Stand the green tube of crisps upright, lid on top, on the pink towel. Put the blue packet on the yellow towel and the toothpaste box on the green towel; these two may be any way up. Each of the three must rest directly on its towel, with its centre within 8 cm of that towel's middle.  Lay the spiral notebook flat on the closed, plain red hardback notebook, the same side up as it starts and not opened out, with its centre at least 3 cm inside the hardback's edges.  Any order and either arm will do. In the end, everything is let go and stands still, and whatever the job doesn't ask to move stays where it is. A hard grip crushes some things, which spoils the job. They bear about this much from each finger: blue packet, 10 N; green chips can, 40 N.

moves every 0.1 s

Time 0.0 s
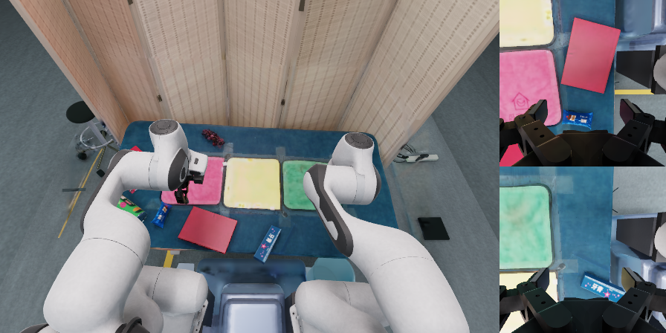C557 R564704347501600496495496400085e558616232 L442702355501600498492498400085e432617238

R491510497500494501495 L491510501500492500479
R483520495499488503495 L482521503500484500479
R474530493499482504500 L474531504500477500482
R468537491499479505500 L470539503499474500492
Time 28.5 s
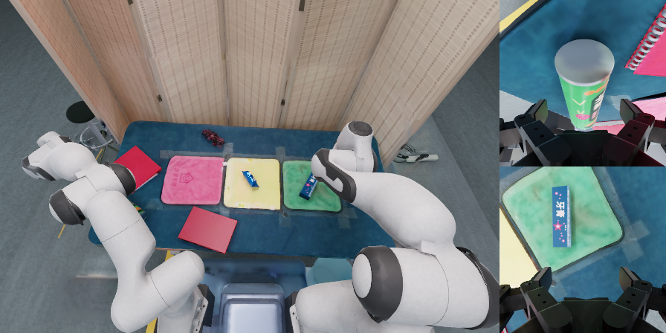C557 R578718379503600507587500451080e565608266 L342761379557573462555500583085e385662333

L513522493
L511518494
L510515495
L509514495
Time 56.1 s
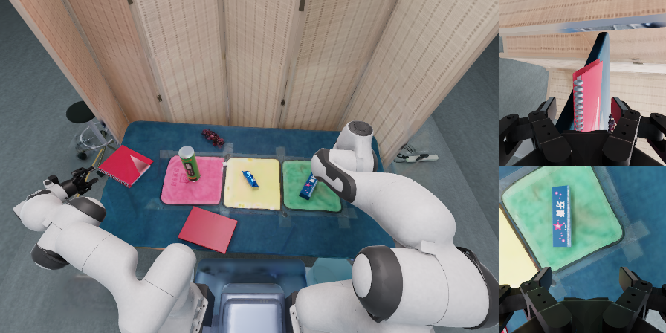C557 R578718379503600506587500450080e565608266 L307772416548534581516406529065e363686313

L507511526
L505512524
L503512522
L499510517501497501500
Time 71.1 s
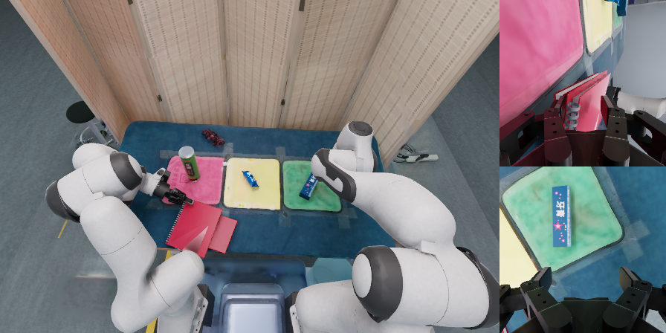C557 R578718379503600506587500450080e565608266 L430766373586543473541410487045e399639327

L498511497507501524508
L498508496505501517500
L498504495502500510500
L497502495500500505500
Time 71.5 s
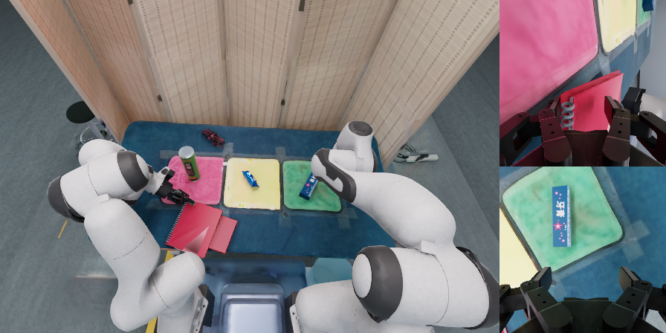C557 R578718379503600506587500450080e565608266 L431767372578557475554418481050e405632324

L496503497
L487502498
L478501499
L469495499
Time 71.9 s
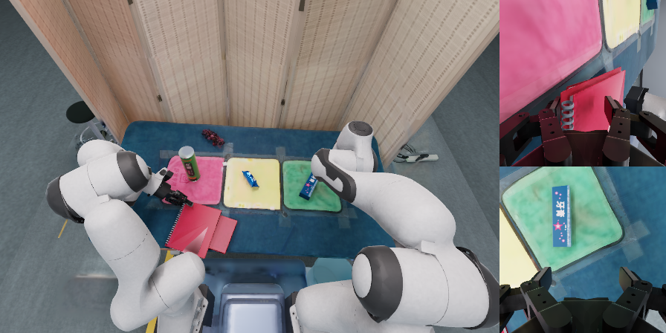C557 R578718379503600506587500450080e565608266 L427768371577559475556419482050e405632323

L462488500
L461468498
L463451496
L465438493
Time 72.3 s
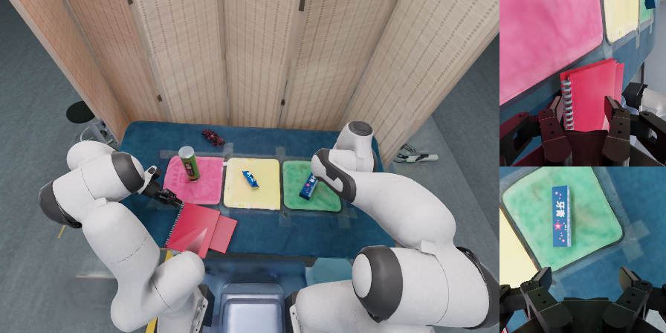C557 R578718379503600506587500450080e565608266 L417760370577559476557420482050e405629320

L467432492
L477450494
L487470496
L495489498
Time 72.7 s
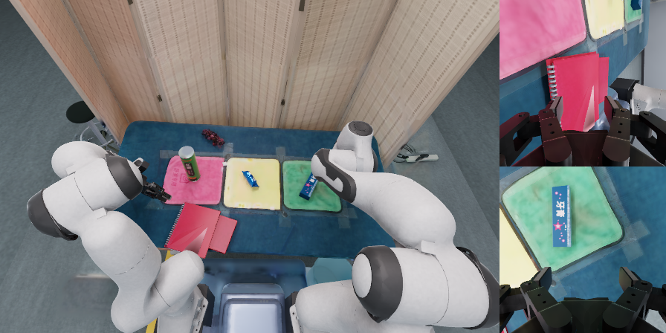C557 R578718379503600506587500450080e565608266 L409745369576560477557420480050e408623312

L500499499497501498500
L501503498497501498500
L501503499497501498500
L500503500
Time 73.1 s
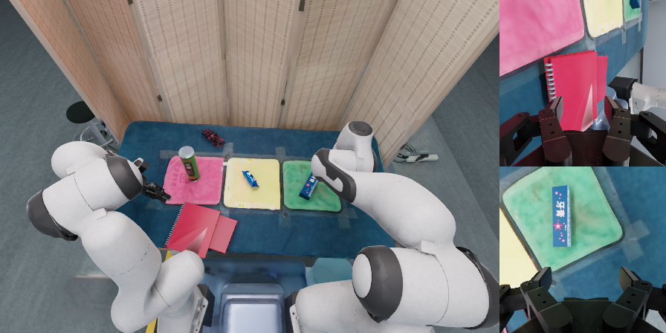C557 R578718379503600506587500450080e565608266 L410745368577560476557420481050e408623312

L499502502
L498501503
L498500504
L498499504
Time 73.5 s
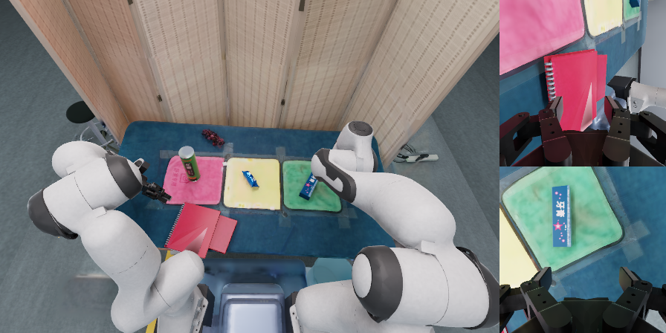C557 R578718379503600506587500450080e565608266 L410746368577559475556419482050e407624313

L499499502
hold
hold
hold
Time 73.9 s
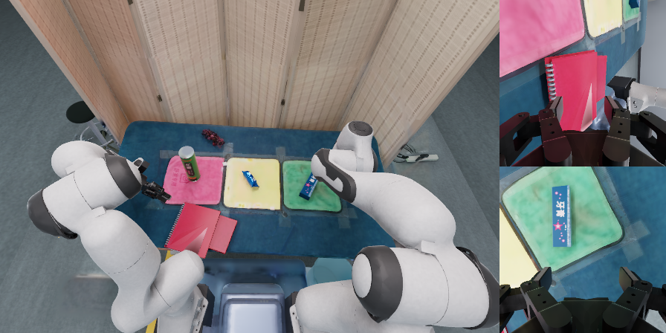C557 R578718379503600506587500450080e565608266 L409746369577558475556419482050e406624313

hold
hold
hold
hold
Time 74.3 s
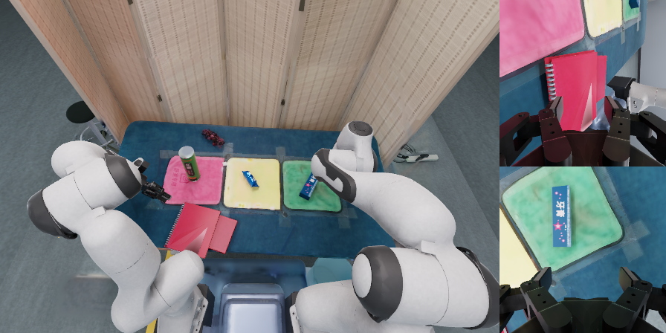C557 R578718379503600506587500450080e565608266 L409746369577558475556419482050e406624313

hold
hold
hold
hold
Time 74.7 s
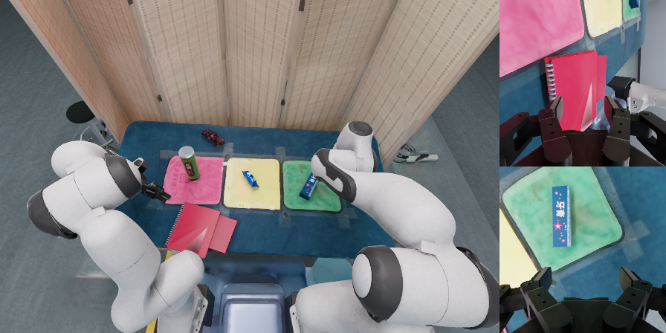C557 R578718379503600506587500450080e565608266 L409746369577558475556419482050e406624313

hold
hold
hold
hold
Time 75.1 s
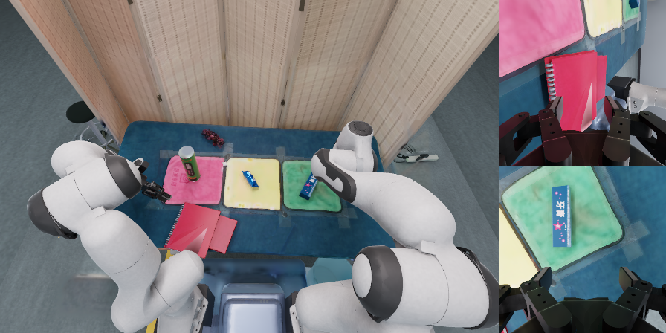C557 R578718379503600506587500450080e565608266 L409746369577558475556419482050e406624313

done
